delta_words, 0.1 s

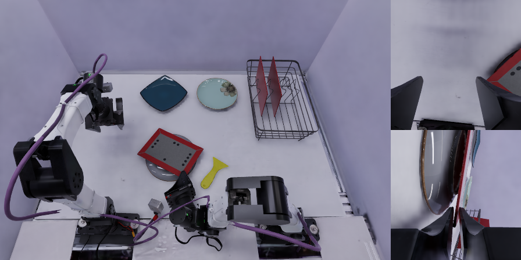R -42 811 298, -41 26 87, -13 -97 22, 7. L -313 725 456, -6 94 33, 99 0 16, 74. Camera 855, 1 85 52, 100 -1 0

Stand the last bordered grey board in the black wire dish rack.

R left 2 up 33 near 1 tipnear 1 ccw 1 tipleft 1 close 7 L right 0 open 1
